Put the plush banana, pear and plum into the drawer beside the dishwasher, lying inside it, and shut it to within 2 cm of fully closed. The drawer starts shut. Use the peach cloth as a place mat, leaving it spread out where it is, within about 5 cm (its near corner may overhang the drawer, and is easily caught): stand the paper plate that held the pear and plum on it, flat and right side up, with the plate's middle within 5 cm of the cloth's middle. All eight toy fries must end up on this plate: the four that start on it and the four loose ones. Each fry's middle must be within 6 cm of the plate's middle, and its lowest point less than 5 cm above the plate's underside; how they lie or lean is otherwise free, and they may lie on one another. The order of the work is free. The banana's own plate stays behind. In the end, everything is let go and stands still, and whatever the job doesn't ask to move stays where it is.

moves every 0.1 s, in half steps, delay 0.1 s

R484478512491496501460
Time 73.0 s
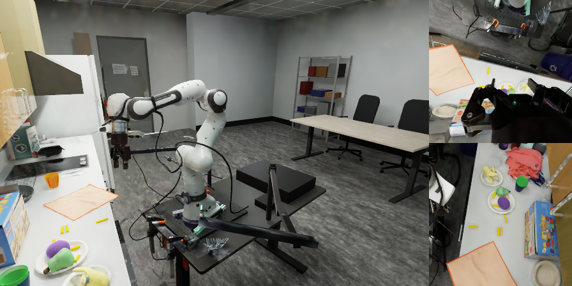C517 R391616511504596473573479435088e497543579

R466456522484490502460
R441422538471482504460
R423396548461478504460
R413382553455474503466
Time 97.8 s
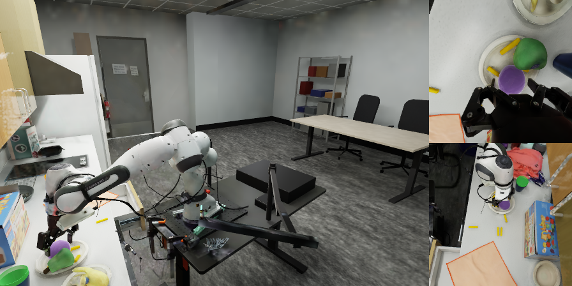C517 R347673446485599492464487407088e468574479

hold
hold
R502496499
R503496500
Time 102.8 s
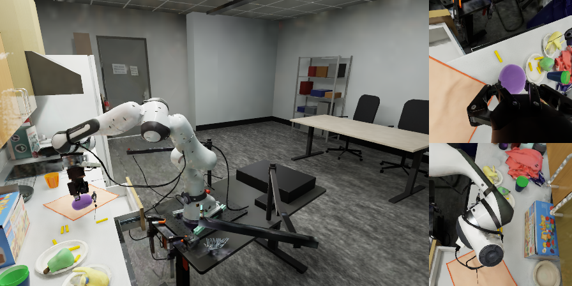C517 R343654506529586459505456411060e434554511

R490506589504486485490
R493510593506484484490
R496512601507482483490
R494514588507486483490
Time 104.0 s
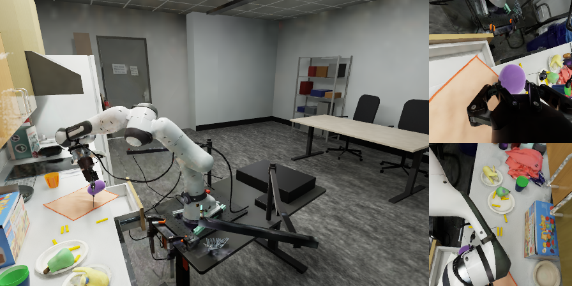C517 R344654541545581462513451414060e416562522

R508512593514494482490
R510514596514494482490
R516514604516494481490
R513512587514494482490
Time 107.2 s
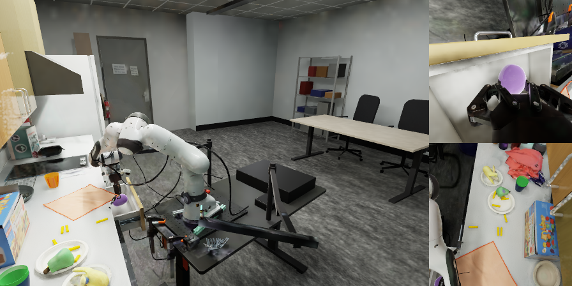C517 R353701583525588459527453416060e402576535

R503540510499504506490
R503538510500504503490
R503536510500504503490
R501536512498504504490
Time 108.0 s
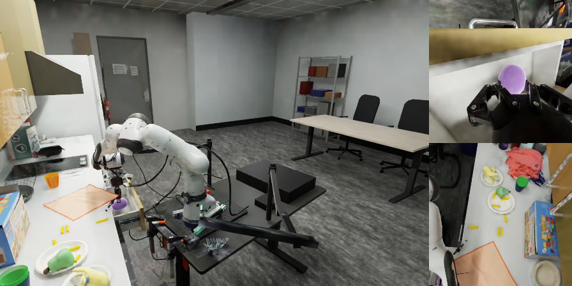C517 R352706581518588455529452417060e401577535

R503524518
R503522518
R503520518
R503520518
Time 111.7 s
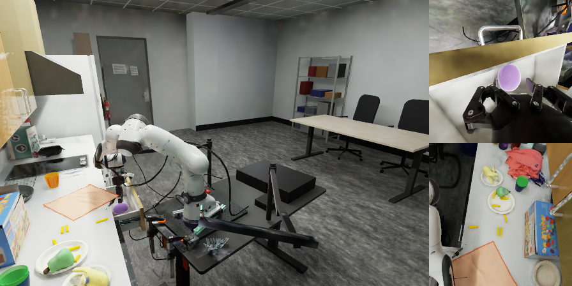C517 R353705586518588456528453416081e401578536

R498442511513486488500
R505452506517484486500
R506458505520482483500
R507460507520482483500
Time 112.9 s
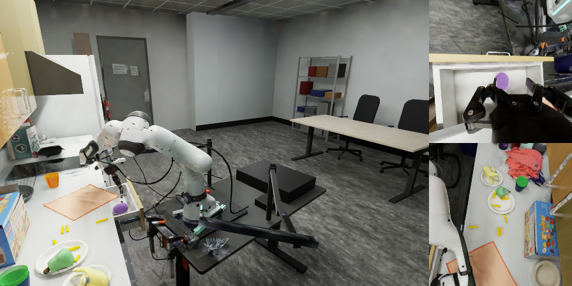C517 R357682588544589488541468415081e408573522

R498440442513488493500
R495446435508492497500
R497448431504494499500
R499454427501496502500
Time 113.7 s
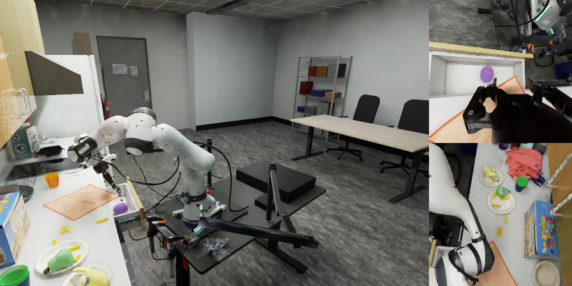C517 R355669567546589496547472416081e419566511

R499466410494500509500
R500474431495500506500
R499476427494500509500
R497480421495500511500
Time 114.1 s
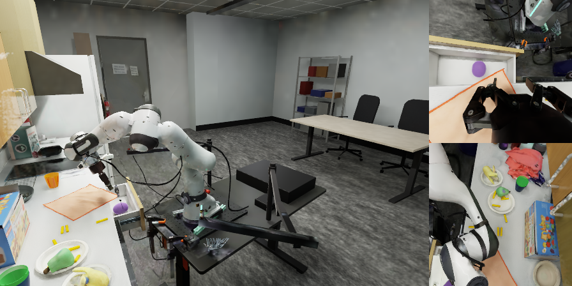C517 R355665556544590495548472417081e426562508

R496480416495500514500
R494482406494500516500
R493484401496500518500
R494484399494500519500
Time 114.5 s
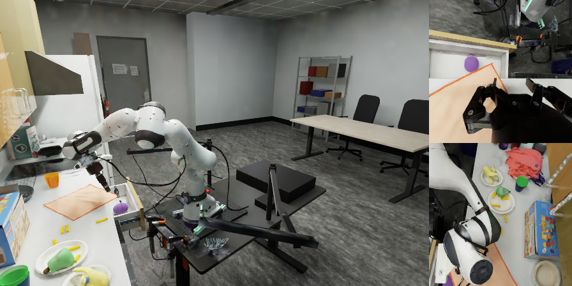C517 R356661542540591494550473418081e434558506

R493488421494500516500
R493490421494500516500
R490490418494500516500
R491488408496500518500
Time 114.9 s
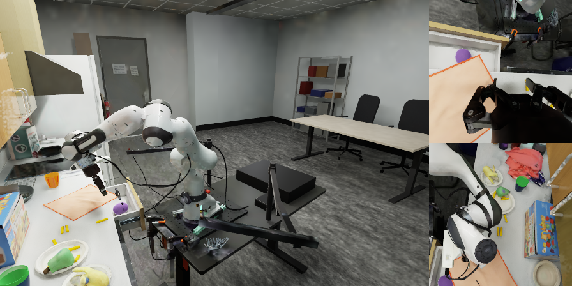C517 R357660530535593494553474419081e441555503

R491490423496500515500
R493488419496500518500
R492490414496500518500
R491488405495498521500
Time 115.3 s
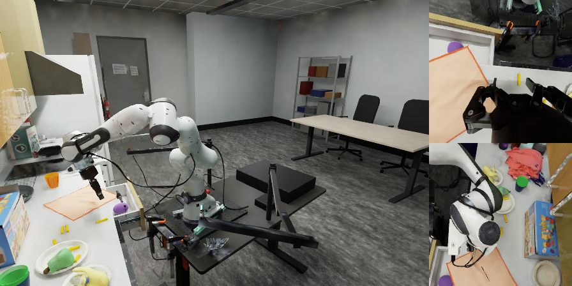C517 R358658519530595493555477420081e448554502

R491490423496498518500
R492490420496498518500
R494488416496498518500
R494488406496498518500
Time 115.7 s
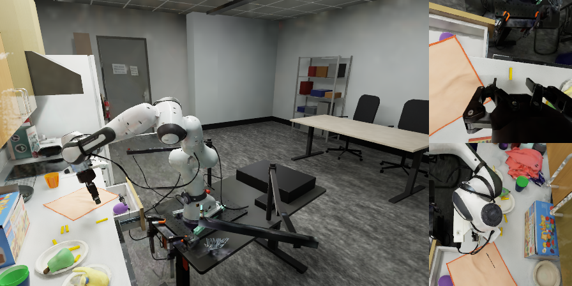C517 R358658508525597493557480421081e454553500

R491488423496500515500
R492488420496498518500
R491488415497498520500
R491488405495498521500
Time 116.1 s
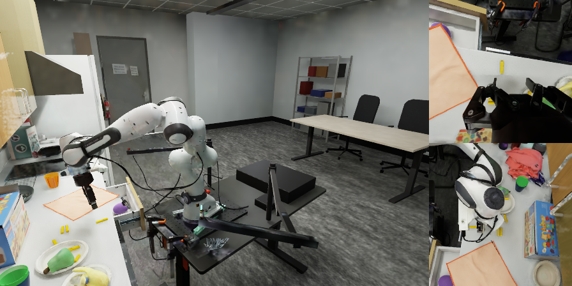C517 R359656495519598493560483422081e460552499

R493490421497498517500
R492490420497498517500
R490490418498498518500
R489488407498498521500
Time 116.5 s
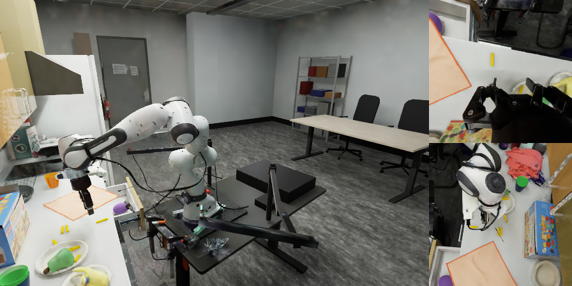C517 R361656483513599492562485423081e466552498

R488490422498498518500
R489490419500496520500
R487490413501496522500
R486488402502496523500
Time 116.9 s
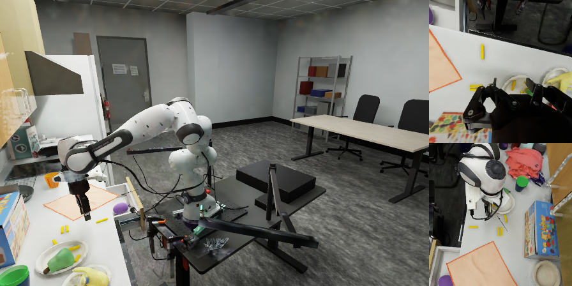C517 R362655472507599491564488424081e470553497

R485490417502496520500
R485492414502496520500
R485492410502496520500
R485492397501496522500
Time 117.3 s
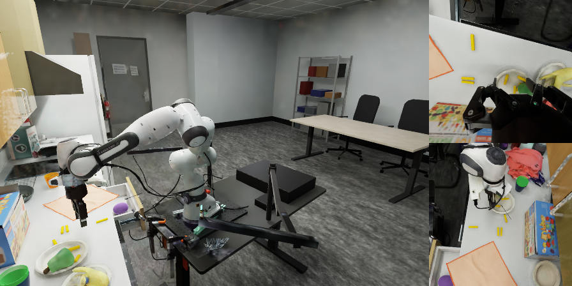C517 R363654462502600491565492425081e474554495

R485492414501496519500
R485494417501496519500
R485494424501496519500
R483494426500496517500
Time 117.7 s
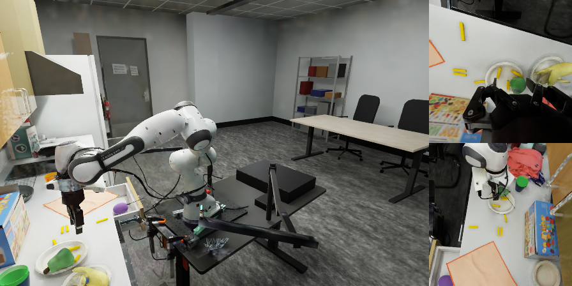C517 R364653451496600492567496426081e477557493

R485494432500498517500
R486496439501498514500
R485496452499498513500
R486496456501498512500
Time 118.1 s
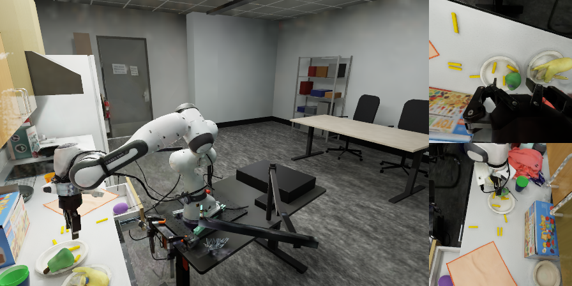C517 R364653444492599492568500426081e479559491

R485496459500498510500
R487496458500498510500
R487498458498496511500
R487498458498496511500
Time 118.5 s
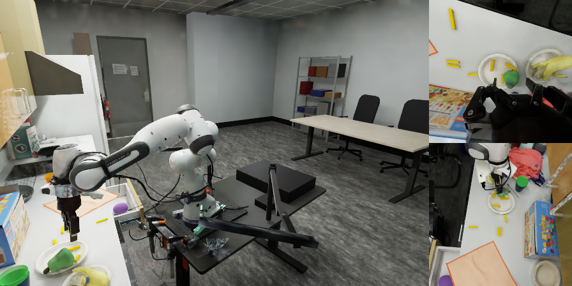C517 R364652441490599492568501427081e480560490

R487498458498498511500
R489498464500498510500
R488498469500498510500
R489500474500498507500
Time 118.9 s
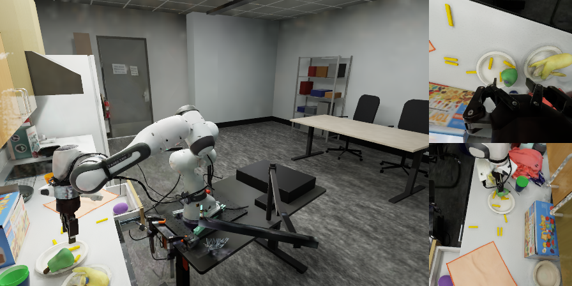C517 R365652439488599492568502427081e480561489

R487500475500498507500
R486500478500498507500
R486498478500498507500
R488500479499498506500
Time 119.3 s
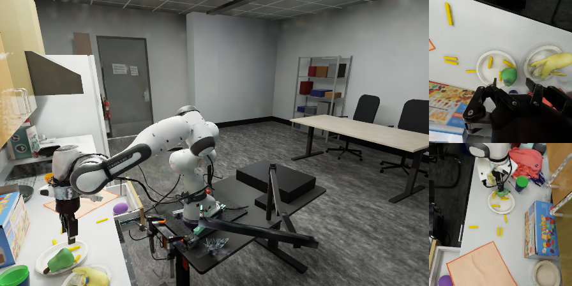C517 R364652438487599492568503427081e480561489

R491502487
R491502494
R493502500
R494500502
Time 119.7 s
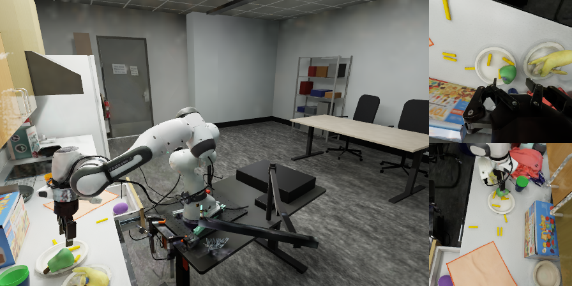C517 R363652436485599492569505428081e481563487

hold
hold
R503498498
R506498498
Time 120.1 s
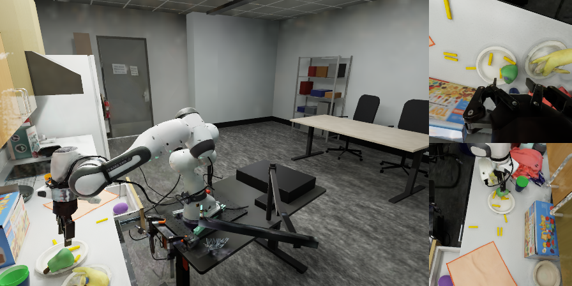C517 R362652436485598492568505427081e480563487

R506498498
R504500499
R504500499
R504498499
R504498499
R500524497499500498508
R498550494499502498508
R494568495500502500506
R486570498
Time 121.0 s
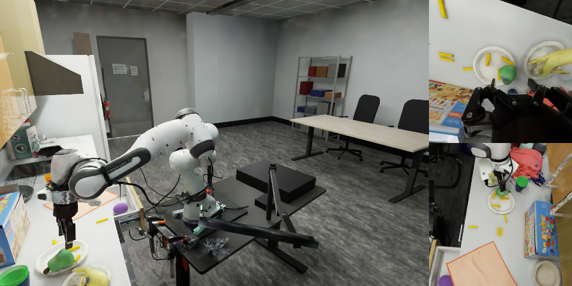C517 R364657434486599491568502427089e479564486

R482564503
R482554506
R482544506
R484530504502502503500
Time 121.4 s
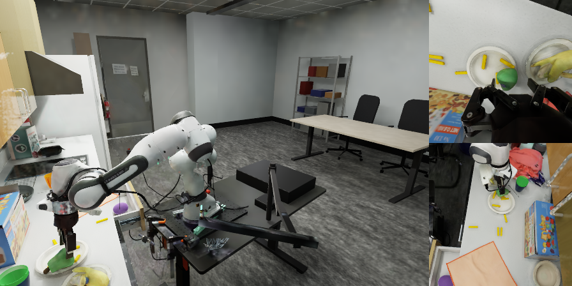C517 R363664433487599491568502427088e477566484

R484524504
R484522504
R482524503
R482526503
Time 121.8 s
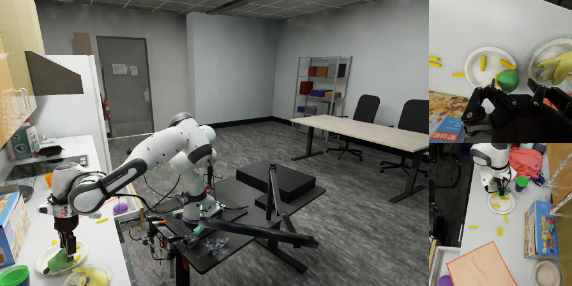C517 R363667433487599490567501426088e476567483

R482528503504500505500
R482526503504500505500
R484520504504500505500
R484514504504500505500
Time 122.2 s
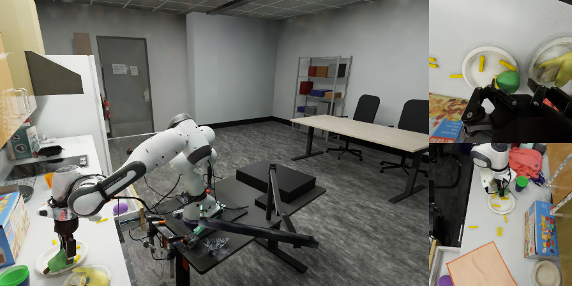C517 R363670433487599490567501426088e476568483

R484510504
R485508506
R485510506
R487510507
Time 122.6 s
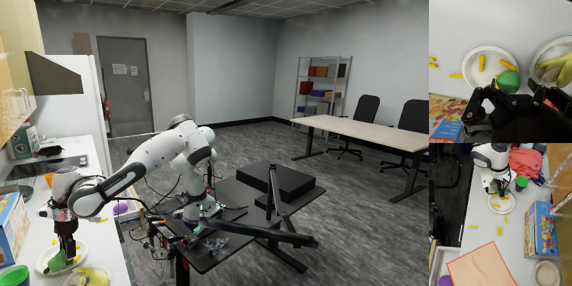C517 R362670433487599490567502426088e476569482

R491508504
R496504501
hold
hold
